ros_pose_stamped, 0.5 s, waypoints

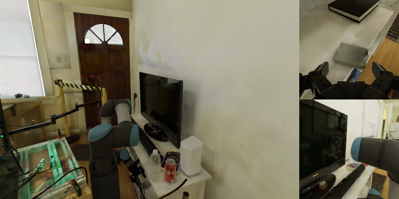R 298 174 -271, 40 -63 -67, -84 -54 0, 85. Camera -44 -722 676, 40 88 -25, 91 -42 0
pose: {position: {x: 0.2981, y: 0.1740, z: -0.2710}, orientation: {x: 0.802, y: -0.436, z: 0.359, w: 0.196}}
gripper: {position: 0.0848}

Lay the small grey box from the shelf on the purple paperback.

pose: {position: {x: 0.3172, y: 0.1430, z: -0.2795}, orientation: {x: 0.801, y: -0.436, z: 0.359, w: 0.197}}
gripper: {position: 0.0849}
